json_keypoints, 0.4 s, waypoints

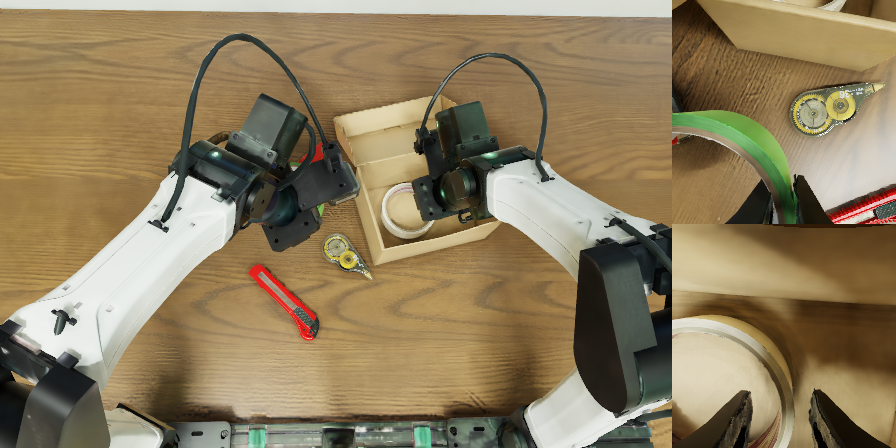R 370 -156 37, 28 9 -96, 31 -95 0, 28. L 304 44 129, 16 -38 -91, -92 -40 1, 11. Camera 67 30 786, 33 -4 -94, -1 -100 3
{"right": {"points": [336.6, -167.1, 151.4, 362.3, -133.1, 36.6, 377.5, -179.2, 36.6]}, "left": {"points": [285.3, 89.5, 238.4, 290.5, 38.1, 129.0, 318.5, 50.4, 128.8]}}

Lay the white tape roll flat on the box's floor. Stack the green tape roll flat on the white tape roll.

{"right": {"points": [330.9, -174.0, 254.2, 360.7, -139.9, 140.4, 374.6, -186.8, 140.5]}, "left": {"points": [285.3, 89.5, 238.2, 295.3, 40.2, 128.8, 313.6, 48.3, 128.7]}}
